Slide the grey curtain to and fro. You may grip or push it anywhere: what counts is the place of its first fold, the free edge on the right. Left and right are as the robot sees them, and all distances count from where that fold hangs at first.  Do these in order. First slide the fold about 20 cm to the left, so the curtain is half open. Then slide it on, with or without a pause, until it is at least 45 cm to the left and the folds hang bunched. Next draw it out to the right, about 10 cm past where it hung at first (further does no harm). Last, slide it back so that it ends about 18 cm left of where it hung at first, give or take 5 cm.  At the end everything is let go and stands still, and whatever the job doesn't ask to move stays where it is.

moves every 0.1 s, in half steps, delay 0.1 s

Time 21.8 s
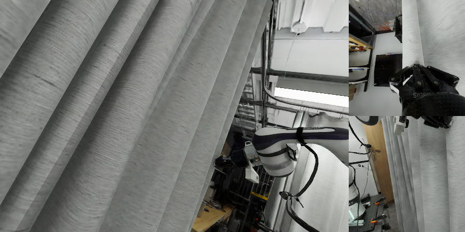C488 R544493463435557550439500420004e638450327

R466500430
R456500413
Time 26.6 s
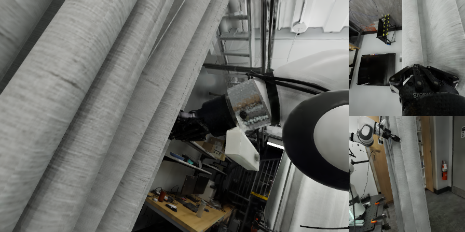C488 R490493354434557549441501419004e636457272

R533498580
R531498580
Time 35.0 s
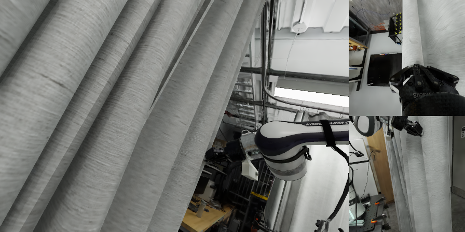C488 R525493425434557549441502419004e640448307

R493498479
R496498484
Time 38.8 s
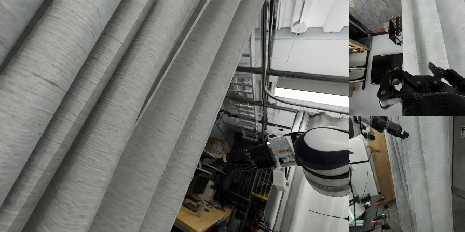C488 R541492409434557550439499421088e655461286

R503508505
R501504504
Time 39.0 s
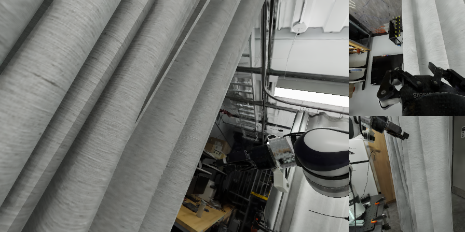C488 R541492409434557550439499421088e655461286

R501502504
R501500504
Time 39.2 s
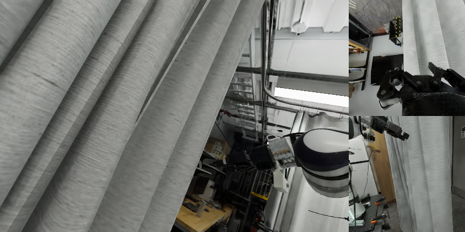C488 R541493409435557550439500421088e654461286

R499498504
R499496504
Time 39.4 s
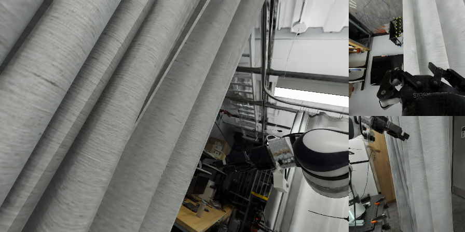C488 R541493409435558550439500420088e654461286

R499496502
R499496502
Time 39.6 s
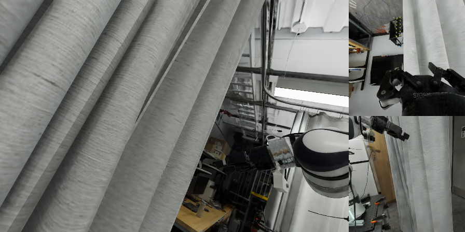C488 R541493409435557550440500420088e654461286

R499496502
R499496502
R499496502
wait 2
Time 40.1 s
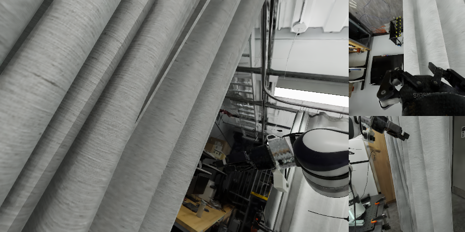C488 R541492409435557550439500420088e654461286

hold
hold
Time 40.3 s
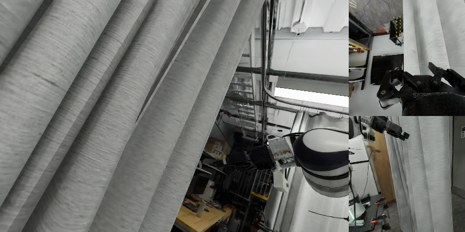C488 R541492409435557550439500420088e654461286

hold
hold
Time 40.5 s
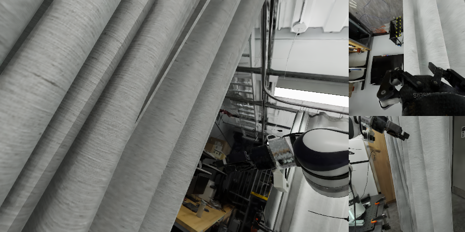C488 R541492409435557550439500420088e654461286

hold
hold
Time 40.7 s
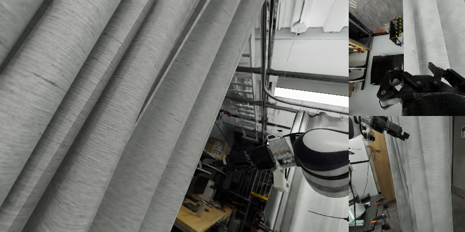C488 R541492409435557550439500420088e654461286

hold
hold
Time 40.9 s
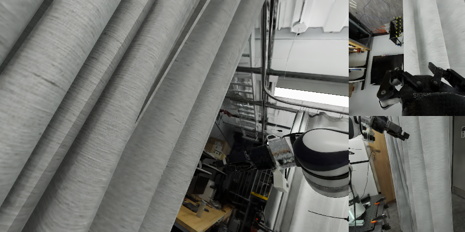C488 R541492409435557550439500420088e654461286

hold
hold
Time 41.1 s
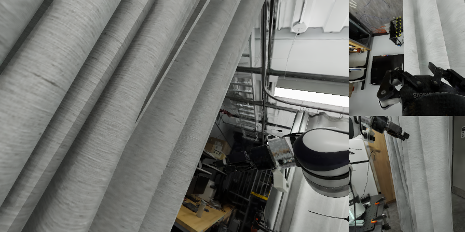C488 R541493409435557550439500420088e654461286

hold
hold
